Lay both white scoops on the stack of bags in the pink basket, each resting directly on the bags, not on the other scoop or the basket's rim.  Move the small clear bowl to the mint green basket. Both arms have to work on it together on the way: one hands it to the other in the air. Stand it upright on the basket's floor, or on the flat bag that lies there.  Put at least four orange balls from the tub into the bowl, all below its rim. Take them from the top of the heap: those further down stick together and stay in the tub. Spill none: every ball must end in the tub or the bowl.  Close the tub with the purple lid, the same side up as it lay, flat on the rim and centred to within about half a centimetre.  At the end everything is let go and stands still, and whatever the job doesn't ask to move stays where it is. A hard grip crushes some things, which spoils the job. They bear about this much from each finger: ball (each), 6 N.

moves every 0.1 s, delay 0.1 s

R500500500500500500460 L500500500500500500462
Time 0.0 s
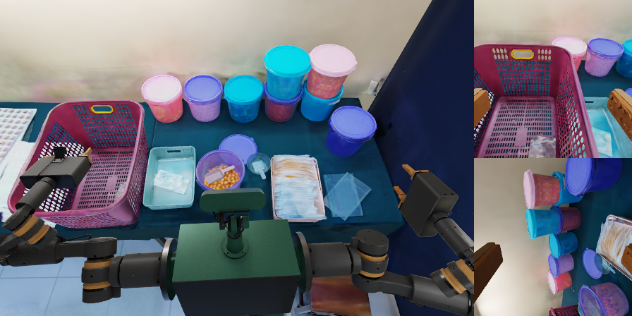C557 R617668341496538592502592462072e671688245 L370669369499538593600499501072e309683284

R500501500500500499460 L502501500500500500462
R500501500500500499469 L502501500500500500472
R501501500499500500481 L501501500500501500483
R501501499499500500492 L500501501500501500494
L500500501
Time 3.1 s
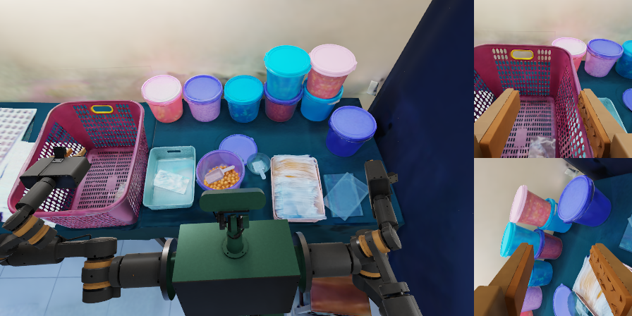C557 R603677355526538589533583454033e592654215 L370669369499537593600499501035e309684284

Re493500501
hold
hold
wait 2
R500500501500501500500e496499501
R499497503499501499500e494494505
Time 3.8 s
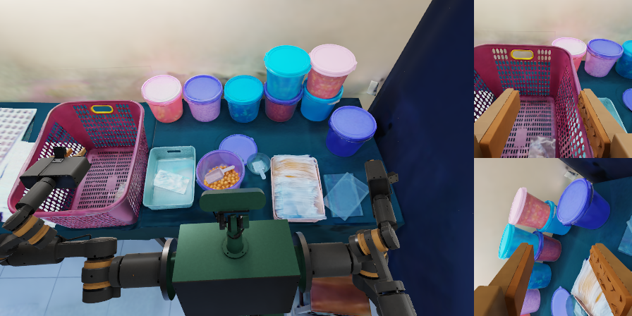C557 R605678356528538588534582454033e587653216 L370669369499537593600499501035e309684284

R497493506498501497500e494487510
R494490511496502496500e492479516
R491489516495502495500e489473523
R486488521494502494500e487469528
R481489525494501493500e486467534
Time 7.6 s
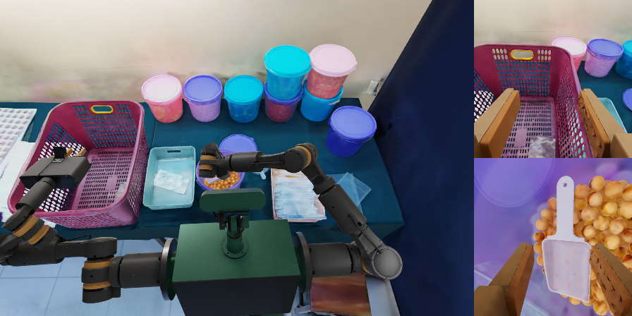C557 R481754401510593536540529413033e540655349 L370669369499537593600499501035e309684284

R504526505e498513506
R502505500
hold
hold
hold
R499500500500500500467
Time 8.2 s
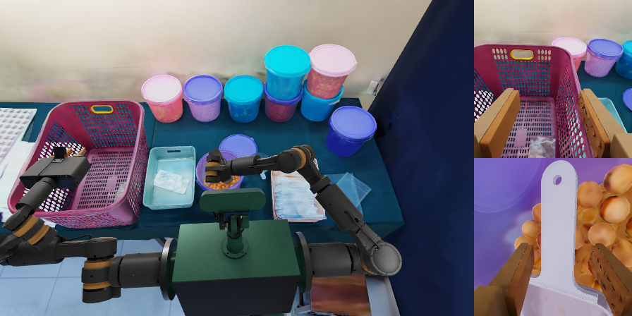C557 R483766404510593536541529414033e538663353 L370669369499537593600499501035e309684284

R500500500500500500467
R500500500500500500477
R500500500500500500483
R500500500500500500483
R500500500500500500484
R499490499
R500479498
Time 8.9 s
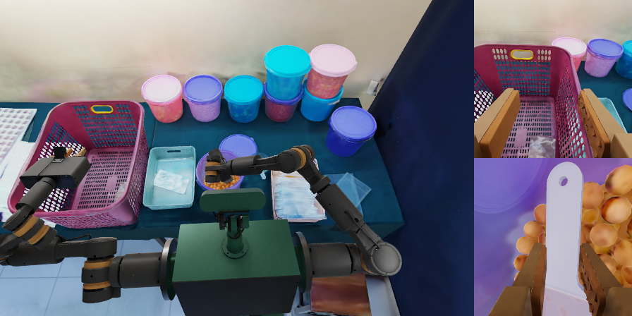C557 R483765404510593536541530414017e539662352 L370669369499537593600499501035e309684284

R499467497
R499459496
R499455496
R501455496
R509455495501502500490
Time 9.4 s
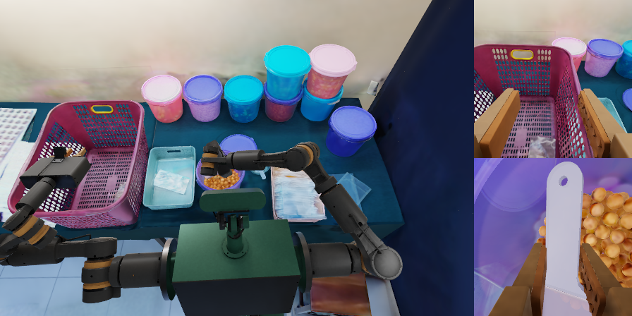C557 R483746402510593536541529414017e542652348 L370669369499537593600499501035e309684284

R518456494501504500490
R530462494501506500490
R539466494502507501490
R543467494502508500490
R543469494502508500490
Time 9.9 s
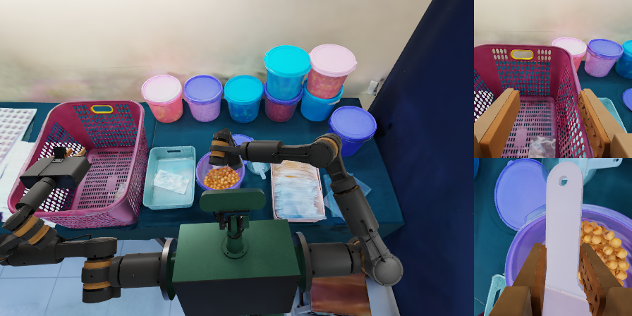C557 R495727399513592537534531411017e553638343 L370669369499537593600499501035e309684284

R542470494502508501490
R544469494502508500490e528474477
R544469494502508500490e527476476
R543469494502508500490
R524482497501505500490
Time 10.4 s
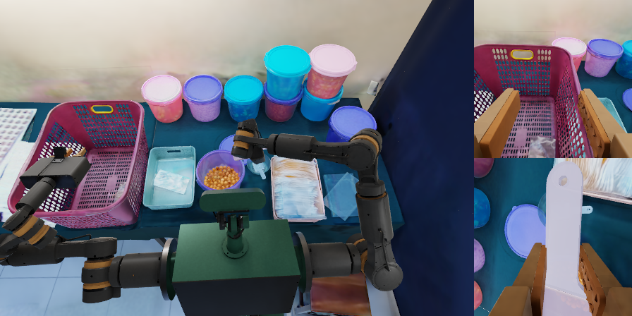C557 R520709396519591537518534408017e570624333 L370669369499537593600499501035e309684284

R506495500
hold
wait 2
R501504502e500500501
R505513506502501499490e497502501
R510525511505502498490e493503501
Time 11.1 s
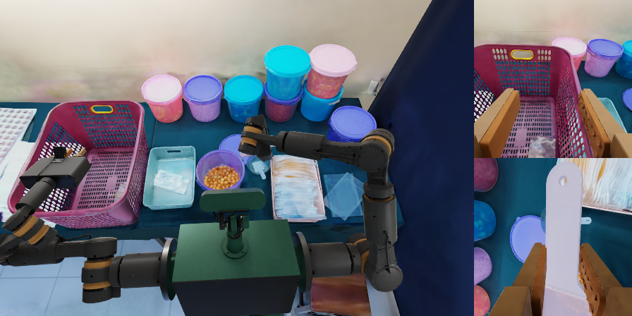C557 R525707397520590538515536408017e573621331 L370669369499537593600499501035e309684284

R516537514506503498490e490504502
R523545513505503497490e487505502
R530551510505503497490e485507503
R536556506504503498490e485508503
R542557499501503498490e485508503
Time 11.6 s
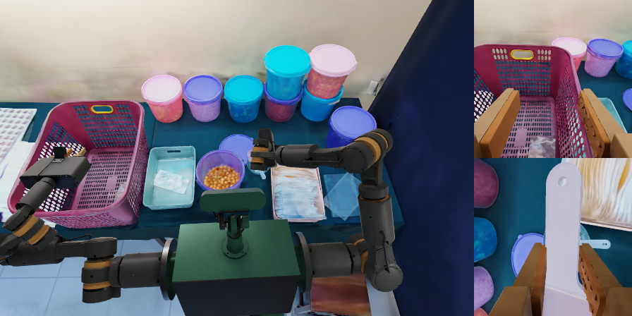C557 R533727403524586546511545411017e568624331 L370669369499537593600499501035e309684284

R545556490499503499490e485509503
R547552482497504500490e486509502
R547546476496505501490e487508502
R542537474495506501490e489507502
R536528475495506501490e491506502
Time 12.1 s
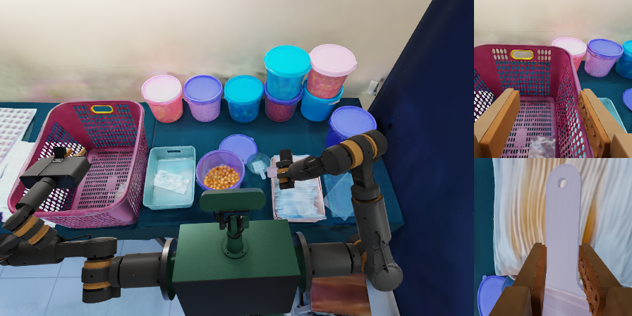C557 R559757397527587541504542409017e560628333 L370669369499537593600499501035e309684284

R527520479496505501490e494504501
R517511486498503501490e497503501
R505503495e499500500
R502500499
hold
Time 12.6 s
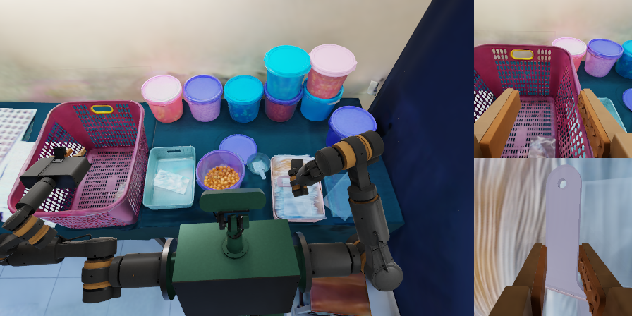C557 R568765390527590535497537407017e557630333 L370669369499537593600499501035e309684284

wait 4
R500500500499500500516
R500500500500500500516
R499501500500500500511
hold
hold
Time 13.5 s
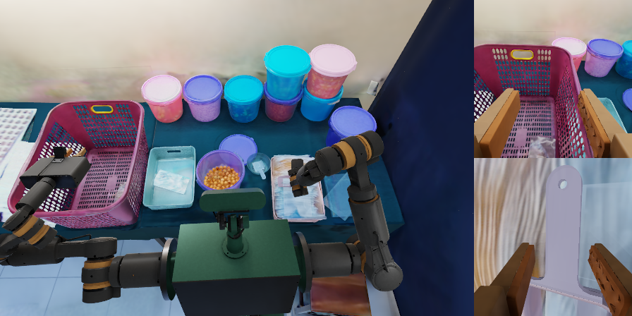C557 R569765390528589535498537407032e558630333 L370669369499537593600499501035e309684284

hold
R498490498
R497479496
R489471499499496500500
R483466501498492500500
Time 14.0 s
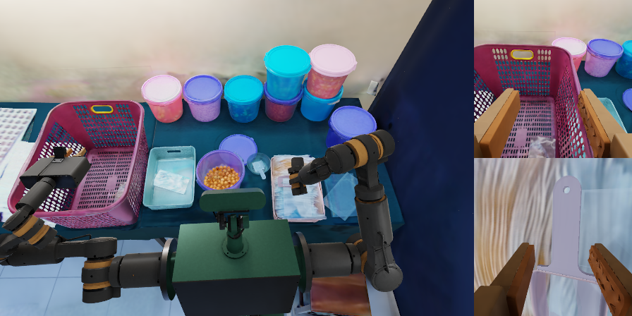C557 R568761389528589535498537407032e563627333 L370669369499537593600499501035e309684284

R479473505497489500500
R478482507496486499500
R479485508495486500500
R480486508495487500500
R488492505498493500500
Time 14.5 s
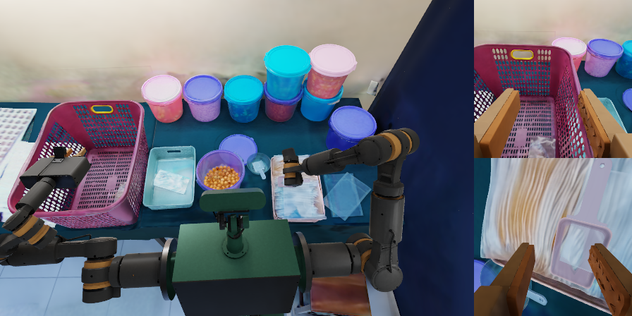C557 R559748391523591535521530407032e579623334 L370669369499537593600499501035e309684284

R496498501
hold
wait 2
Re501501501
R498501501499497499500e501502503
R495502502497494498500e500503506
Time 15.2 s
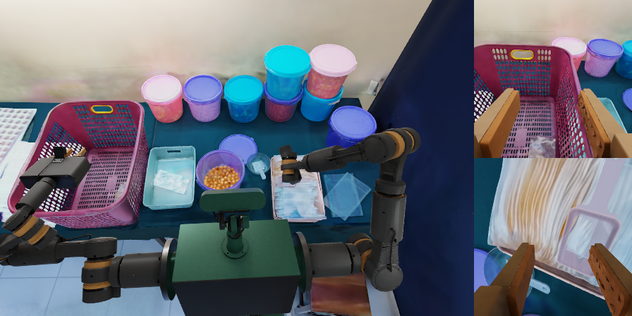C557 R555746392521592534527528408032e582623336 L370669369499537593600499501035e309684284

R493503504497492498500e500505508
R491505505496489498500e501506510
R489505505495487497500e501508513
R487506505495485497500e501509515
R486507506494483496500e501510516
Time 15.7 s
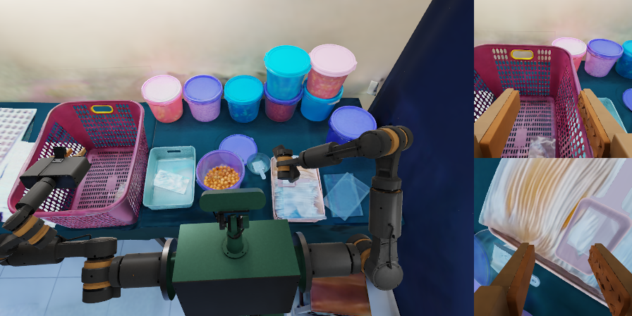C557 R551748394519593532547520414032e582626341 L370669369499537593600499501035e309684284

R486508507493482496500e500512517
R485509506493481497500e501513518
R484509506493480497500e501514518
R483510506492480497500e501516519
R484510506492480497500e501517519
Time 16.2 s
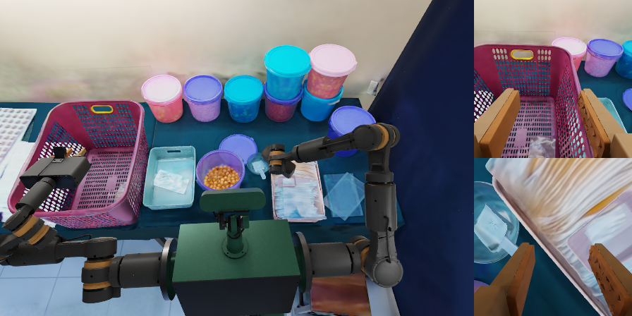C557 R543752397515595526576505436032e582633350 L370669369499537593600499501035e309684284

R484511505492479497500e501517519
R485511505492478498500e501518518
R486511504492479499500e502518517
R487511504492480499500e501518517
R487511504492481499500e501519516
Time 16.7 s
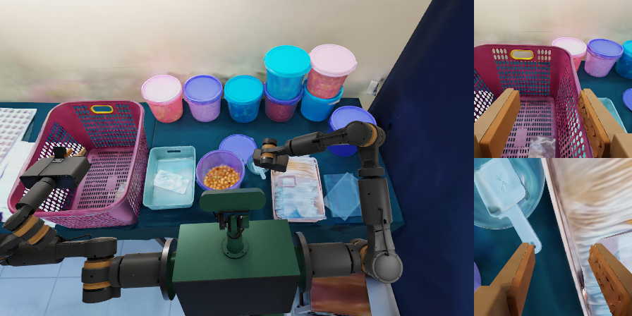C557 R535757399512598519595495468032e582641359 L370669369499537593600499501035e309684284

R488510503493482499500e501518515
R489510503494482500500e502517513
R491510502494484501500e502516512
R493509502494486501500e501515510
R493508502495488501500e501514509
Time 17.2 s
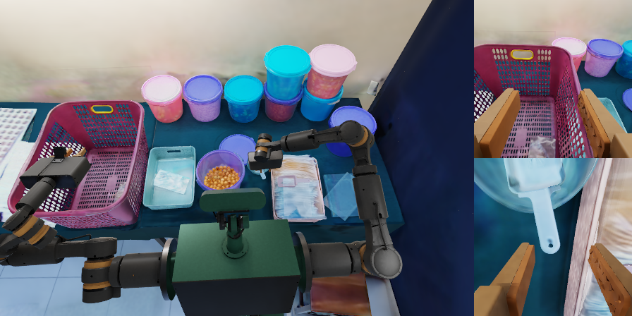C557 R529763401508599509599491507032e583651367 L370669369499537593600499501035e309684284

R494507501496490500500e501512508
R496505500497492500500e500509506
R497504500498494501500e501506504
R499502501499496501500e501504502
Re500502501
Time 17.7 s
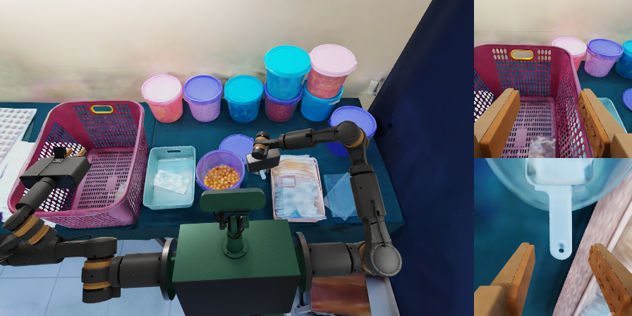C557 R527766401506600504597493523032e583656370 L370669369499537593600499501035e309684284

hold
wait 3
R501512501e497506503
R503533504501498500500e495516508
R504536503e495518509
R503517499e497509504
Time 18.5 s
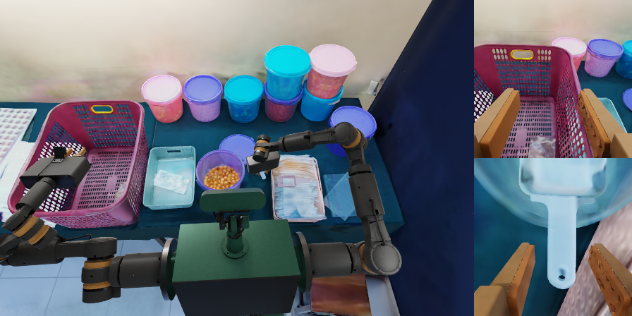C557 R527772403505600505597494525032e582659372 L370669369499537593600499501035e309684284

R501504499
hold
hold
hold
R500500500500499500468
R500500500500499500468
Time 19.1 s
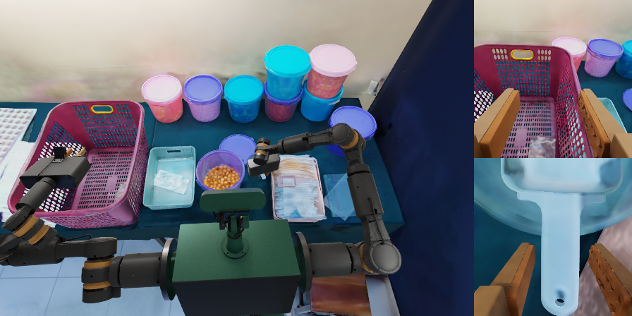C557 R528777402506600505597493525027e581662373 L370669369499537593600499501035e309684284

R500500500500500500477
R500500500500500500484
R500500500500500500484
R500500500500500500484
R502489501
R504479501
R505465501
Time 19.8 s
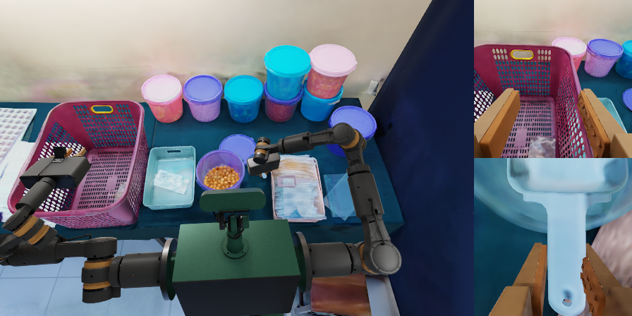C557 R528774403506600505596493526017e582660372 L370669369499537593600499501035e309684284

R506457501
R503454502
R501454501
R503454494502505500490
R506456488503511499490
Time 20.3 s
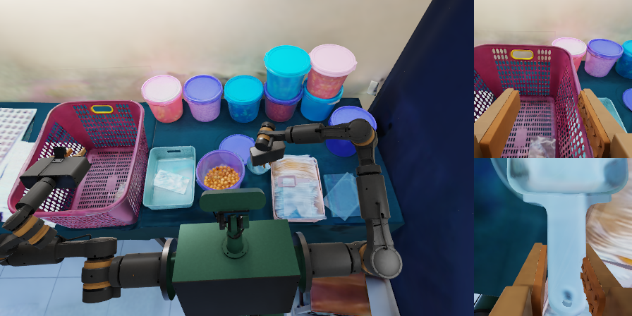C557 R531751402506600505597493524017e588648366 L370669369499537593600499501035e309684284

R509465481503514498490
R511475479504516499490
R512479478504517499490e499471470
R512480478504517498490e497473470
R512481478504517498490
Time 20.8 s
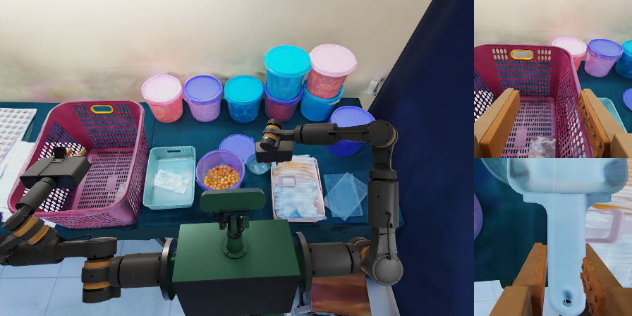C557 R536735392510599509599491494017e591633352 L370669369499537593600499501035e309684284

R512481477504518498490
R512481478504518498490
R512481477504517498490
R513481477503517498490
R512482477503517498490
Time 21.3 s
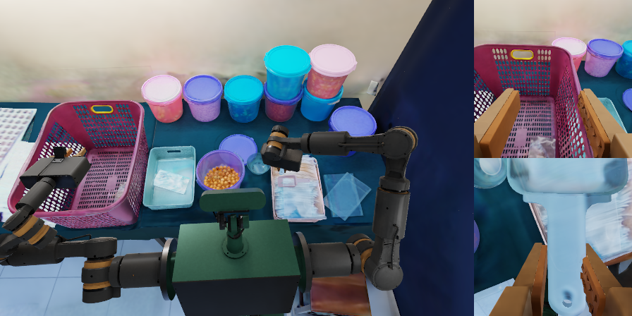C557 R542726381516598511593489464017e591623338 L370669369499537593600499501035e309684284

R506489487503509499490
R501497498
hold
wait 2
R500503500500502500490e499500501
R499510498500506500490e494502503
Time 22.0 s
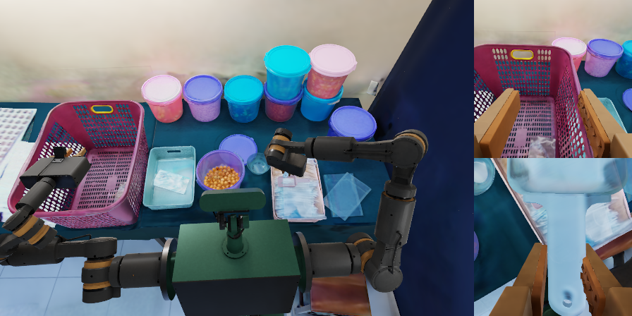C557 R545721375519598511586489450017e590619331 L370669369499537593600499501035e309684284

R498518497500510500490e488503504
R498525495501514499490e482504506
R499532493501518498490e477506507
R500537492501521498490e473508508
R502539491503523497490e471509507
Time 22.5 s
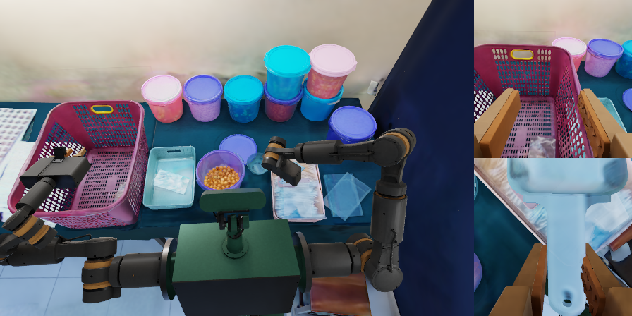C557 R545734372522597507569490428017e582621333 L370669369499537593600499501035e309684284

R505540490504524497490e470511507
R507540489504525497490e470512506
R508538489505525496490e469513506
R509535490505523496490e471514505
R510531491505521497490e474513503
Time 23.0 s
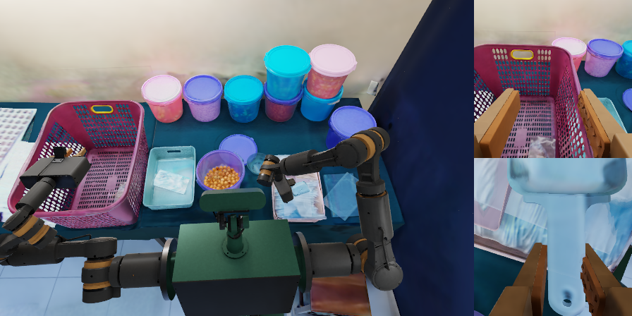C557 R547755367529596503527494404017e566627336 L370669369499537593600499501035e309684284

R510526493506519497490e477512502
R508520494505515497490e481510501
R507515496503511498490e486508501
R504509498502506499490e492505500
R502503499e497502500
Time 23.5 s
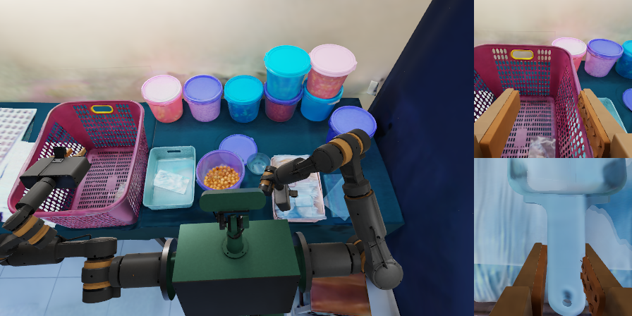C557 R551767365533595502498502400017e556632337 L370669369499537593600499501035e309684284

hold
hold
hold
hold
R500500500500500500516
R500500500500500500516
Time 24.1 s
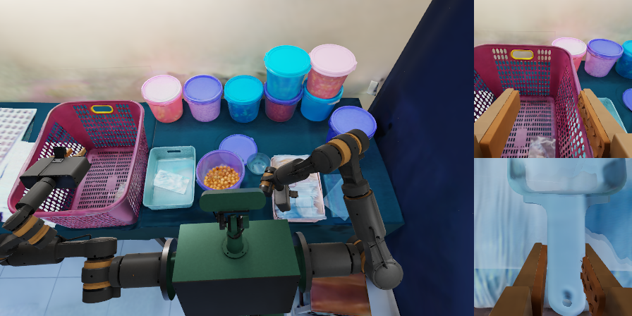C557 R552767364533594502497503400019e556633337 L370669369499537593600499501035e309684284

R500500500500500500511
hold
hold
hold
R498489500
R496478500
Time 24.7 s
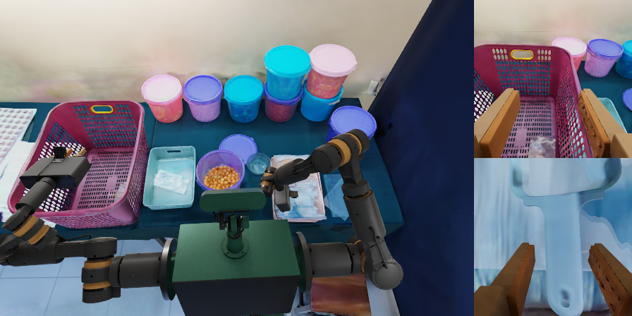C557 R552766364533594501497502400032e556632336 L370669369499537593600499501035e309684284

R490469508502501502500
R485464515504501504500
R480467524507502506500
R478472530509504507500
R487485518505502504500
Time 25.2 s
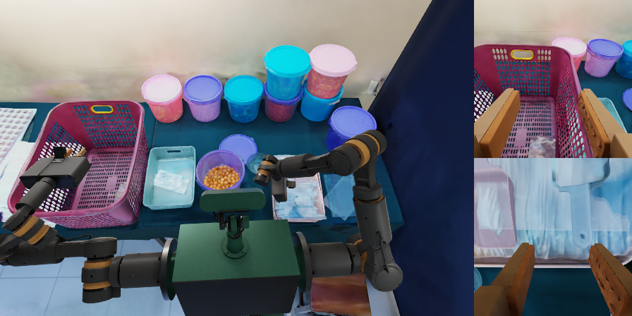C557 R546752369529596506495507400032e563626331 L370669369499537593600499501035e309684284

R497496504
hold
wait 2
R495507511502501502500e495504505
R480523536508505506500e483517518
R464540559513507509500e471532529
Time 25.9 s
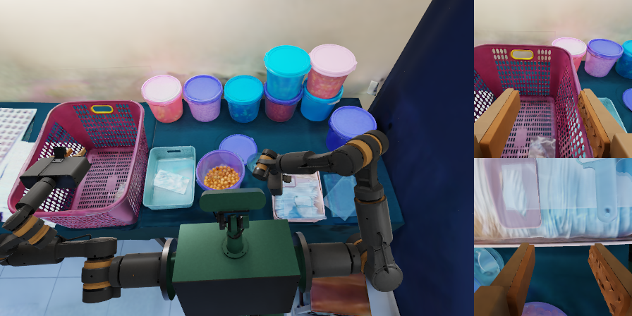C557 R539750378522597512490515402032e562627332 L370669369499537593600499501035e309684284

R456547565514505511500e466540532
R456543556513503511500e468539526
R470527532508502507500e479526514
R488510511502500502500e492511505
R498502502
